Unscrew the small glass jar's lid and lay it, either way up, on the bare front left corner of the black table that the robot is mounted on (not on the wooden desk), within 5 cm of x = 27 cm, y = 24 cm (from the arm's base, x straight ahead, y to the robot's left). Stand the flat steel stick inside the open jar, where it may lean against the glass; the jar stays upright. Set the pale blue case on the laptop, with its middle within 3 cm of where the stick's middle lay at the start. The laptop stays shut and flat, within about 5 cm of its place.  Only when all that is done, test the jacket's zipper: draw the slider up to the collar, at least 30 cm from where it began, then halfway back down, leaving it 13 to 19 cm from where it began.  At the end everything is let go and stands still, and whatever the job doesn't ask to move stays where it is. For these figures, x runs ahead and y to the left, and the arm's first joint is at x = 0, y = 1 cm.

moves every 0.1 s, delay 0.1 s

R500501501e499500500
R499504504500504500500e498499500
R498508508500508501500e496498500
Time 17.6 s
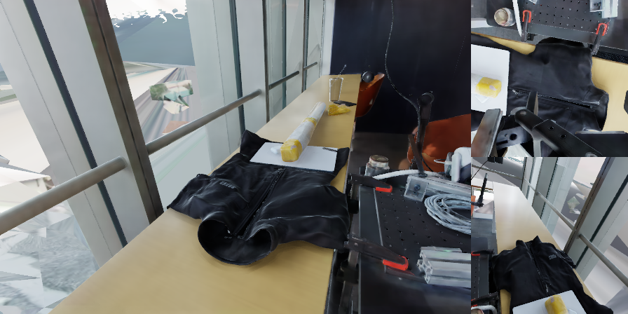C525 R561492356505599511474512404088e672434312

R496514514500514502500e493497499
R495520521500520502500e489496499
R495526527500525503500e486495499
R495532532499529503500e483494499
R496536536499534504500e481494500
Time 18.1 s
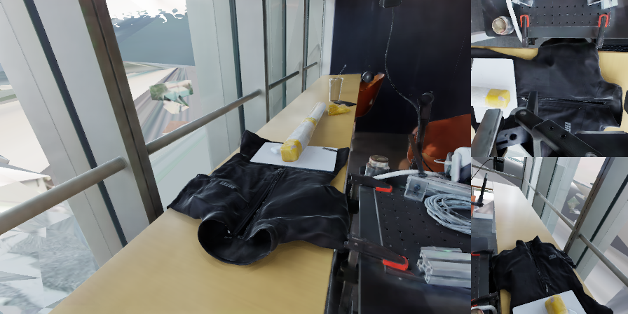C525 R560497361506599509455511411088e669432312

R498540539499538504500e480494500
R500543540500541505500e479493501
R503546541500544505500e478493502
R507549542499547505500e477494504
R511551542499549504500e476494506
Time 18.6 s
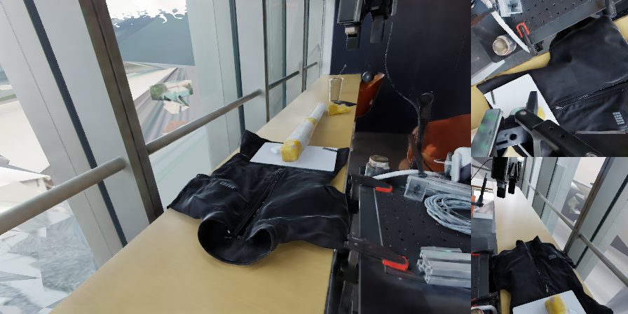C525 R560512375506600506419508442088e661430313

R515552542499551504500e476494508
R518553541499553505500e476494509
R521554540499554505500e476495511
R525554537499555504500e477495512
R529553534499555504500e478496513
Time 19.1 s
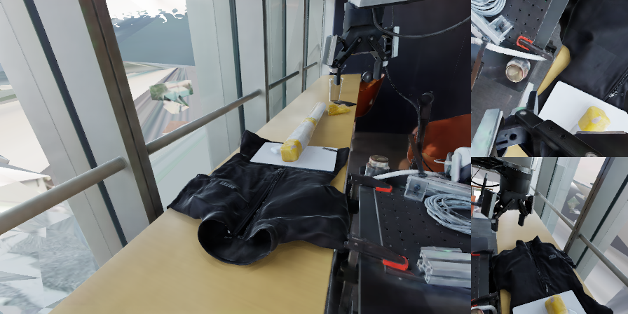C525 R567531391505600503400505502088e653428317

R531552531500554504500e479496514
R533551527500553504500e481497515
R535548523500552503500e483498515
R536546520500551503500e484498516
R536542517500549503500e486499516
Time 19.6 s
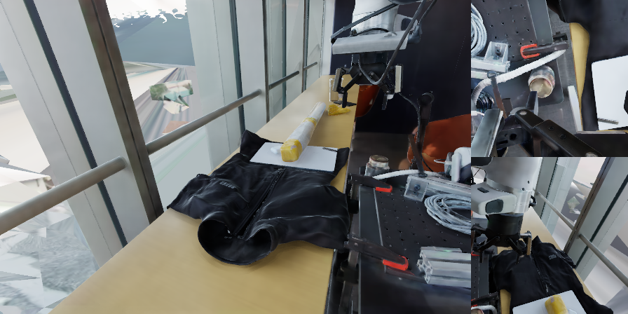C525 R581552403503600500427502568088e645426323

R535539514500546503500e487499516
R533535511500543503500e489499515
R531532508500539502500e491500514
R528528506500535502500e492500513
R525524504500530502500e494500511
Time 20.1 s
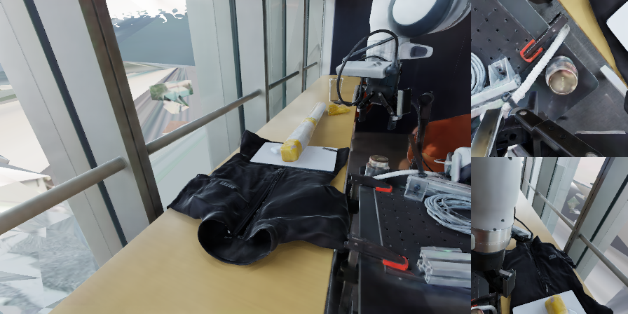C525 R592564407502600499466501594088e641426328

R521519503501526502500e495500509
R516514502501520501500e497500506
R511509501501514501500e498500504
R506505501501509501500e500500502
R504502501501506501500
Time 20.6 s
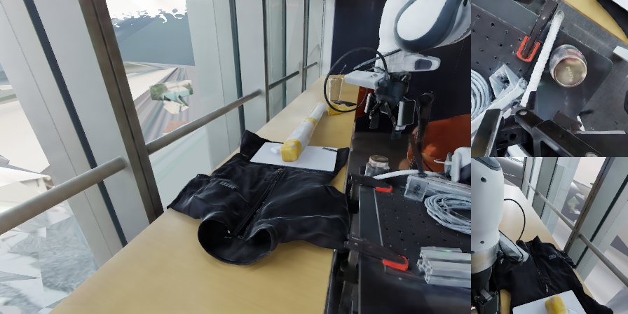C525 R599570407501600499491501600088e639426332

R503501501501504501500
R502501501501503501500
hold
hold
hold
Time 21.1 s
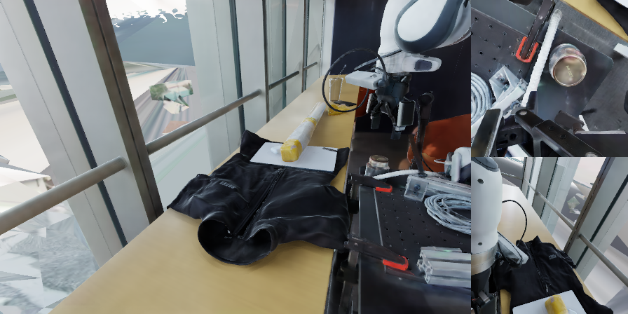C525 R599570407501600499494501600088e639426332

hold
hold
hold
hold
hold
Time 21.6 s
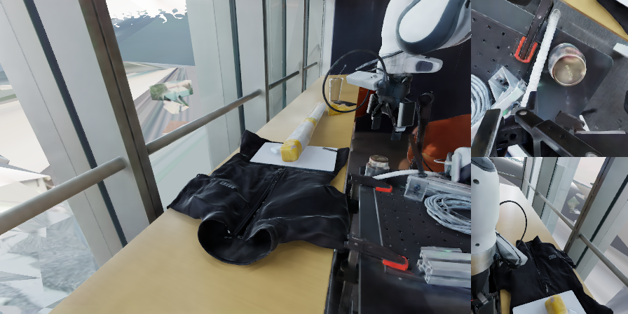C525 R600571407500600500495500600088e639426332

R498512499500500501489
R497525497500500501489
R497537496499499500480
R496545495499499499490
R495541496498499499491
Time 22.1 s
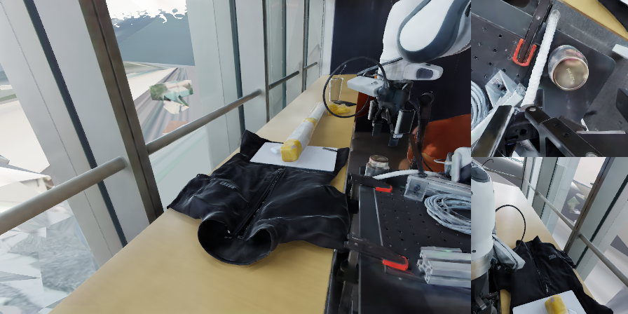C525 R600576407499600501496499600071e637427336

R494535497
R493529498
R492524500
R491518501
R491514502
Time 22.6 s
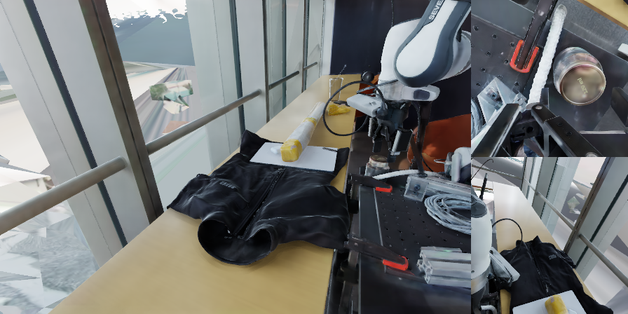C525 R601587406500600500497500600067e630429347

R491509502500498500490
R491506502500498500490
R492504501500498500492
R492503500
R492502500
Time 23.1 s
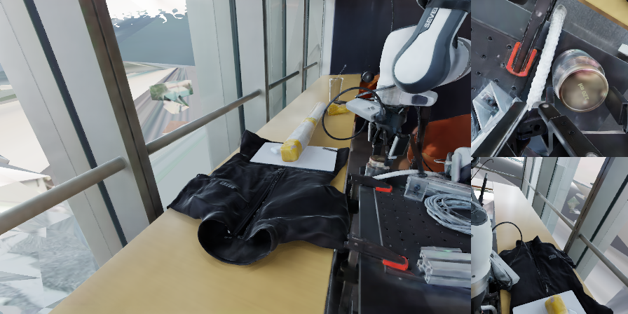C525 R600589406500600500497500600057e628430351

R492502500
R493502500
R496502500
R498501500
hold
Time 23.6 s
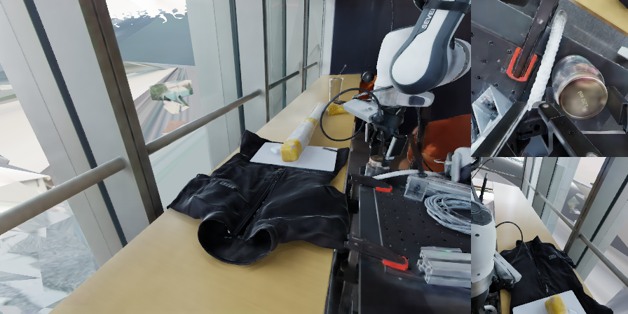C525 R598590406500600500495500600057e628430351

R500500500499500500460
R501499500499500500460
R501499499499500500460
R502500499499500500460
R502500499499500500460
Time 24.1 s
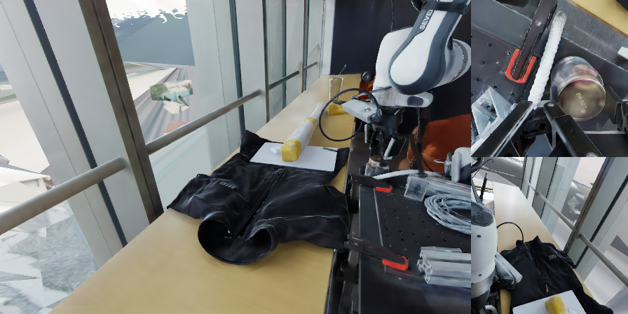C525 R598590406500600500496500600049e627431352

R502500499499500500460
R502500499
R502500499
R502500499
R502500499
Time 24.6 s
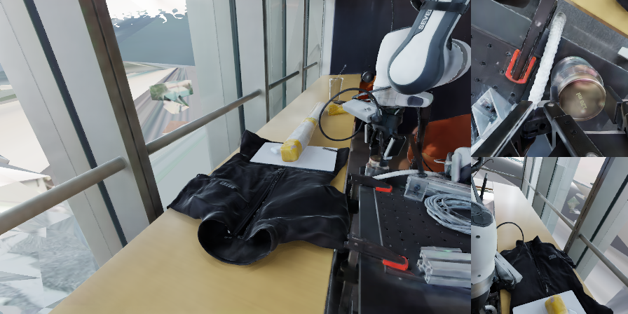C525 R598590406500600500496500600049e627431352

R504505496498499499490
R505511493497500498490
R507516489496500497490
R509522486495500496490
R510525485494500496490
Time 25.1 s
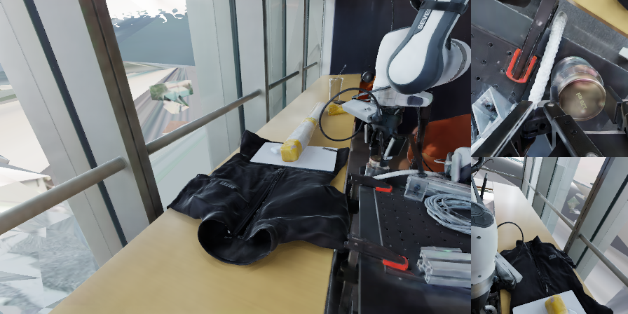C525 R598590406500600499495501600049e627431352

R511527483493500496490
R511527483494500496490
R511527483494500496490
R511527483494493496490
R511527483494485496490
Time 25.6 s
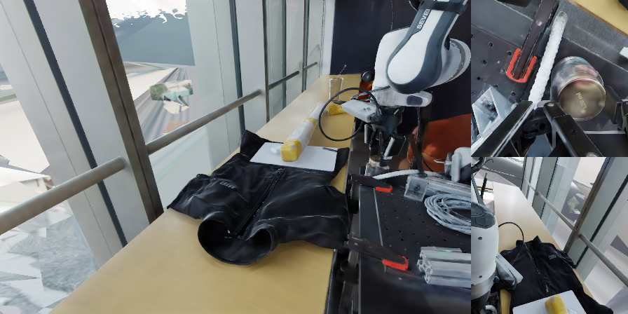C525 R598590406500600499494501600049e627431352

R511526483494479497490
R511525484494476497490
R510524485494474497490
R510523485495473497490
R510522486495473497490
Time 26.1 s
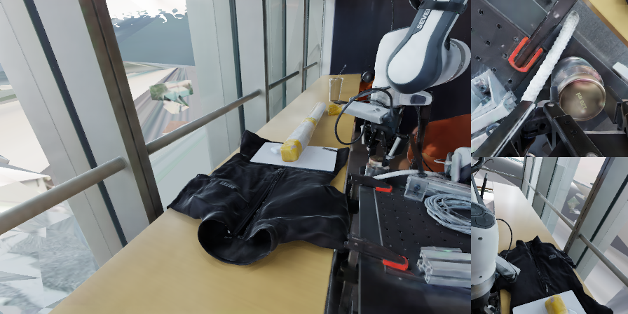C525 R598590406500600498470502595049e627431352

R509522487496473498490
R509521487496473498490
R509520488496473498490
R509520488496473498490
R508519488496473498490
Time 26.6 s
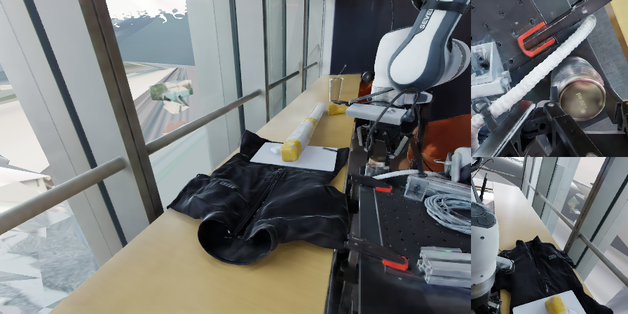C525 R598590406501600498438502579049e628431352

R508519488496473499490
R508518489497474499490
R508518489497474499490
R507518489497473499490
R507517490497473499490
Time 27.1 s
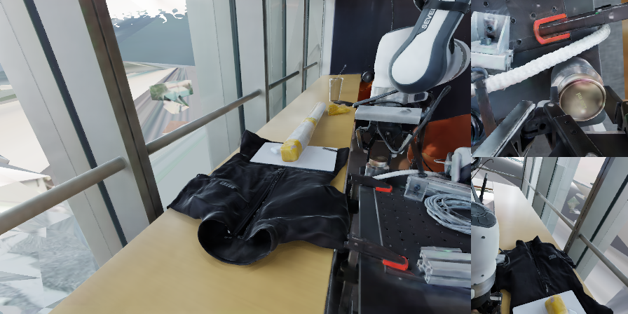C525 R598590406501600498418502558049e628431352

R507517490497473499490
R507516490497473499490
R507516490497473500490
R506515491497473500490
R506515491498474500490
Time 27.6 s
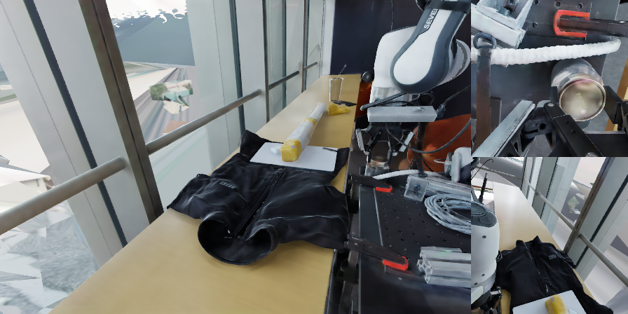C525 R598590406502600498404502528049e629431353

R506515491498474500490
R506515491498474500490
R505513492498481500490
R505512493499488500490
R503508495500494501490
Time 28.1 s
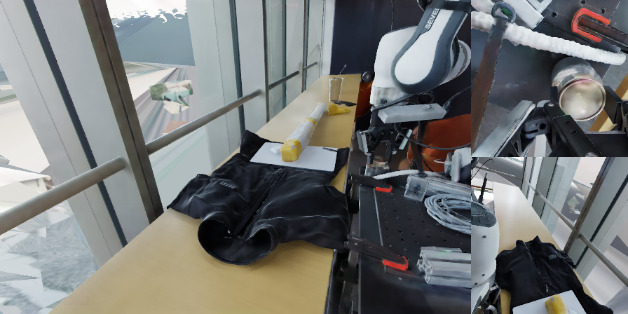C525 R598590406502600498400502500049e629431353

R502505497501496501490
R502502497502498502490
R502499497502499502490
R502495497502499502490
R502491497503500502490
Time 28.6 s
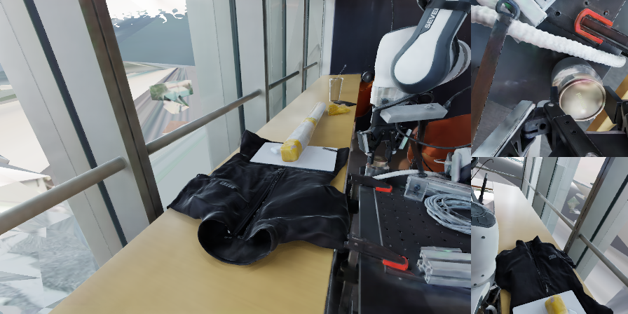C525 R598590406502600497400502496049e629431353

R502485497503500501490
R503480498503500501490
R503471499503500500490
R504464499503499500490
R504457499503499499490
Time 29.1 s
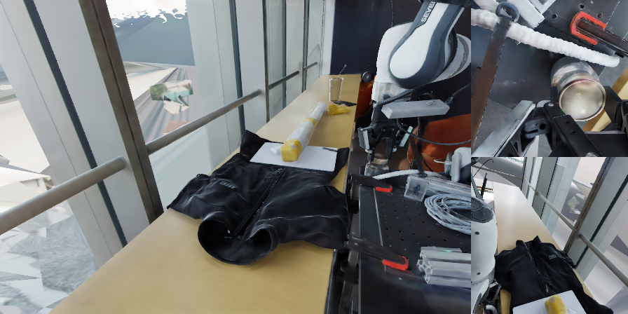C525 R598587406500600497400500496049e630429348

R504452498503499499490
R503462497504500499490
R502473497504500500490
R502485497503500500490
R503492496
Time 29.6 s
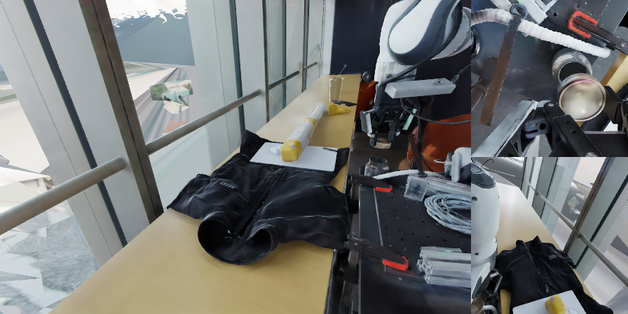C525 R598575407501600498400501495049e633427334

R502496497
R502496497
R501496498
R501496499
R501497500
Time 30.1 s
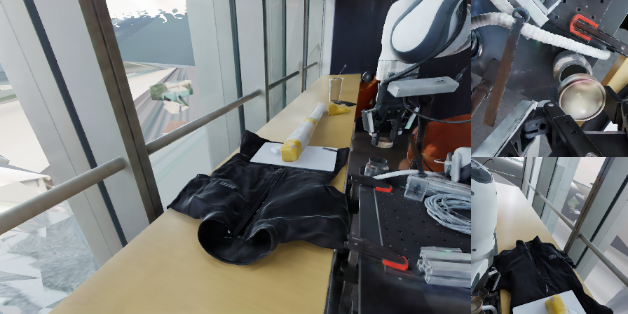C525 R599574405501600499400501495049e633427332

R501498501
hold
hold
hold
R499502501
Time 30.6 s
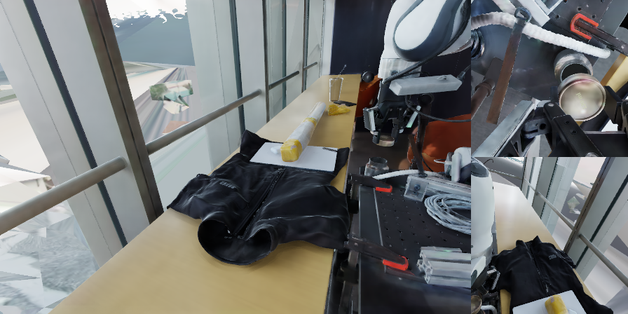C525 R599573405501600500400501495049e634426330

R499502501
R499502501
R499502501
R499502501
R499502501
R499502501
R499501501
R499501501
R499500502
R498500502
R498500502
R497500501501499500490e500500501
R491501497501496500490e500500502
R482503491500491500490e499500503
R473504484500486500490e498500504
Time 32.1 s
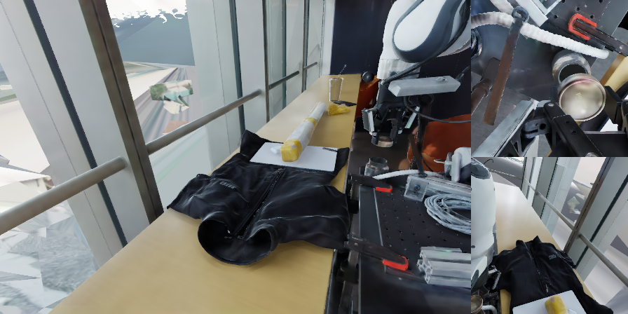C525 R598574405500600500400500494049e634426331

R464506477500480500490e497500505
R457508469500474500490e496501507
R452510462500469500490e494501508
R449511454500465500490e492501509
R448512447500462500490e489502509
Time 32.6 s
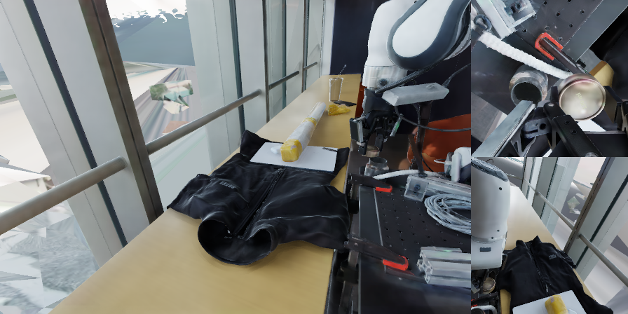C525 R580577392500600499406499465049e632427332

R449513439500460500490e487502508
R452514433500458499490e484503506
R456515427501456499490e481503504
R461516423501455499490e479504501
R467516420501455500490e478504498
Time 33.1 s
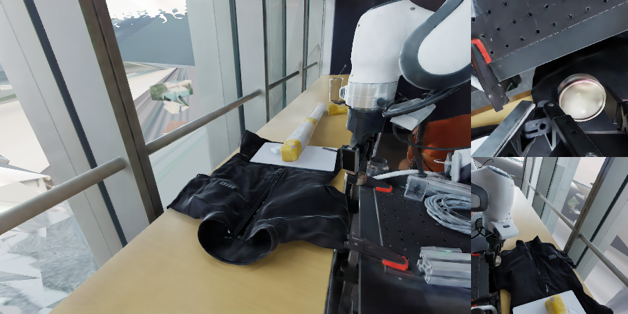C525 R562581368500600499431499428049e627427333

R474516418500455500490e478505495
R481515417500456500490e479505492
R488514419501458500490e480505489
R494513424501460500490e482505487
R499512429501462500490e484505485
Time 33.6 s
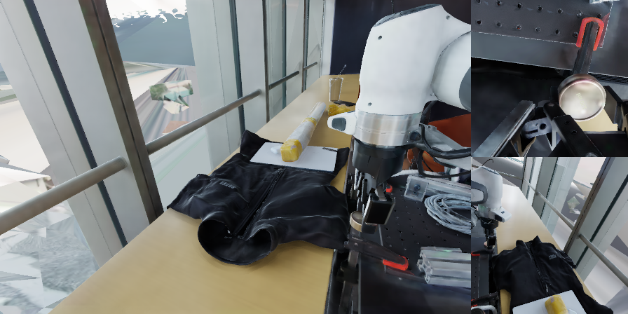C525 R553587333500600499481499402049e619429330

R502511437501466500490e486505483
R505510447501470500490e489504483
R505508458501474500490e491504484
R505506469501479500490e494503488
R503504482501485501490e496502492
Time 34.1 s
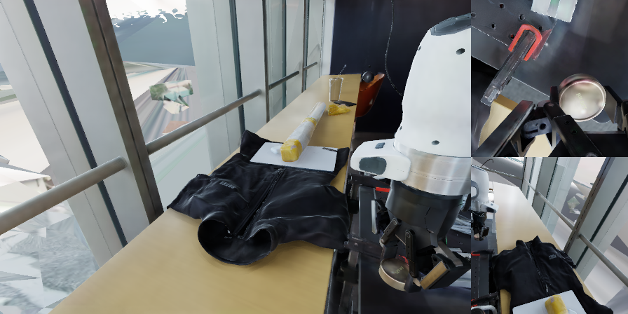C525 R555590312501600500513500401049e615430325

R500502493501490501490e498501497
R499501501501493501490
R499500504501495500490
R499499504500496500490
R499499503500496500490
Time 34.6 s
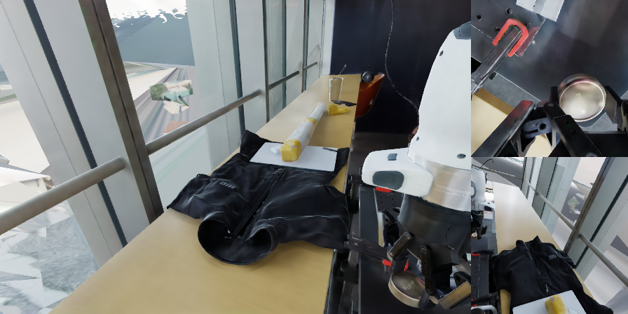C525 R555591308500600500521500402049e614431323

R499499503500497500490
R499499503
R499499503
R500499503
R500499502
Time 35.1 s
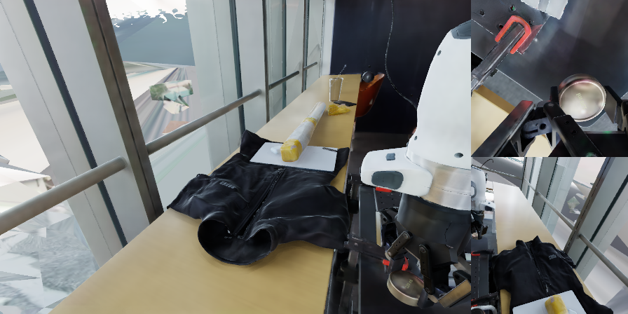C525 R555591308500600500523500403049e614431323

hold
hold
R501509500
R501519499
R501529499
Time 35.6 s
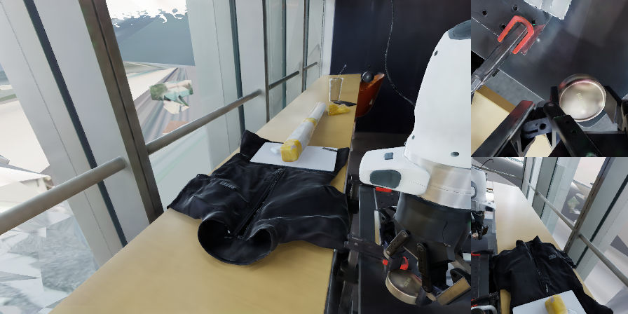C525 R555591309500600500523500403049e613431323

R500536499
R499535499
R498531499
R497521499
R497513499
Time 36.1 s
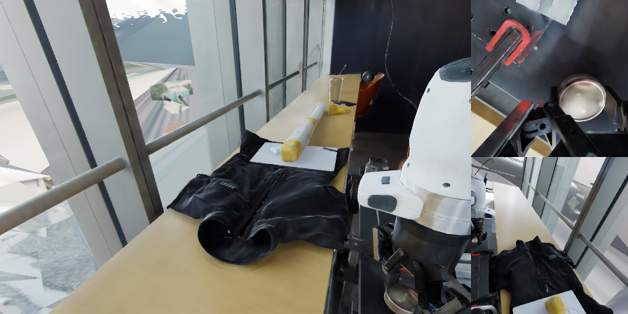C525 R556602309501600500523500403049e603436320

R497508499
R497507499
R498506499
R499507499
R499506499500499501516
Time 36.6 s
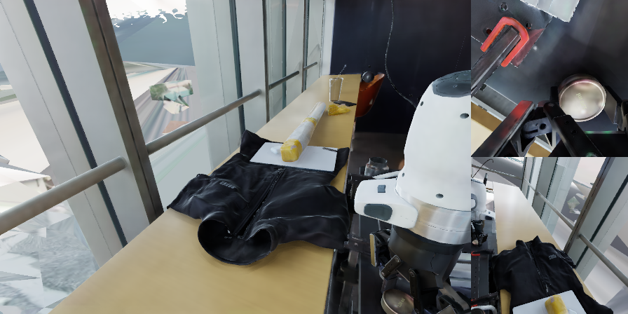C525 R555603309501600500523500403049e600438320

R499504499501499501516
R499503499501499501516
R499502498500499501510
R499502497
R500502497
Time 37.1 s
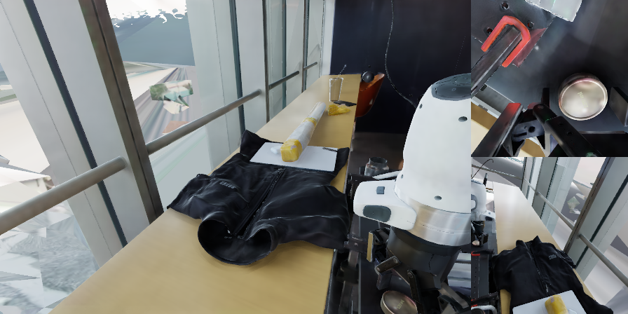C525 R555604309501600500524500403064e599439319

R501502498
R501501498
hold
hold
hold
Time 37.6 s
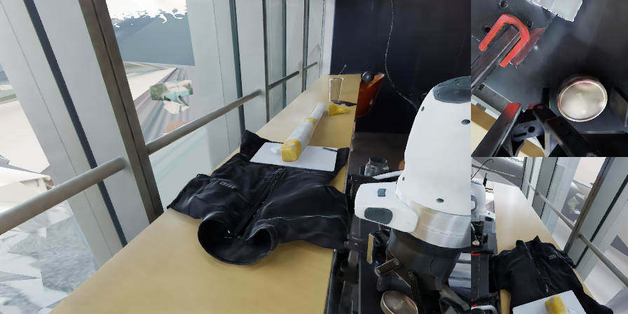C525 R555605309500600500525500403065e599439319

R500487498
R500475498
R500455499
R503437499
R506422501501501499476
R510413503500501499476
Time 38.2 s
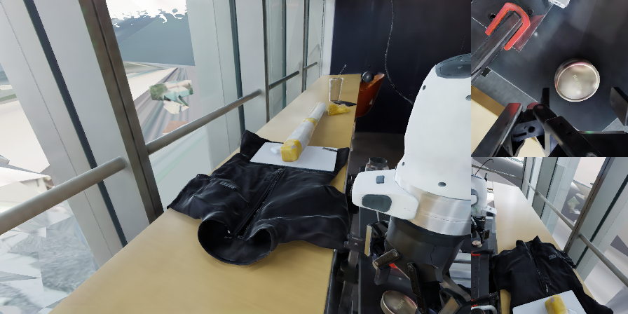C525 R552597308500600500525500403063e606435321

R513432504500501499478
R515455504500501499489
R517477504
R516492503
R513497503
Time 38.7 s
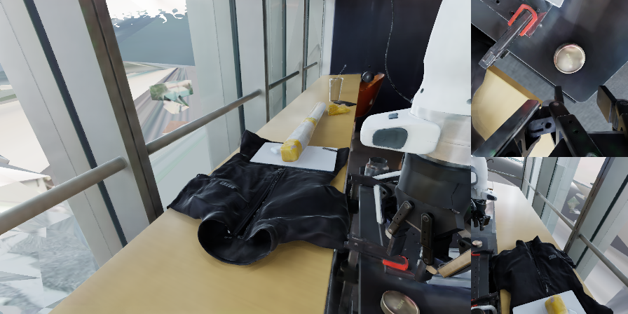C525 R552578308498600501525501403040e629427326

R511498502
R508496502
R504495501
R502496501
R500497501
